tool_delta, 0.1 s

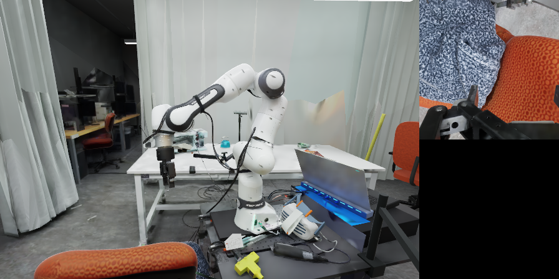R -172 387 789, 11 96 -26, 45 -28 -85, 88. Camera 665, 0 22 97, 100 0 0

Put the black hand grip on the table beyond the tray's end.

R501514504501501495500
